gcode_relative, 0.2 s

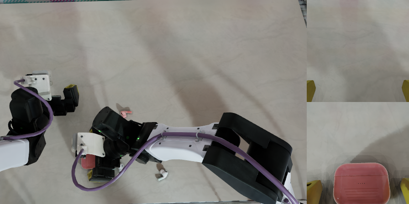R 188 164 19, -4 71 -70, 100 5 -1, 87. L 383 275 58, 87 -3 -49, -2 -100 4, 93. Camera -10 -6 795, 42 -1 -91, -4 -100 -1

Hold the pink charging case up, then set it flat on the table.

T1 G91 G1 X0.5 Y0.0 Z0.0 A0.0 B-0.1 C0.4 S47.4
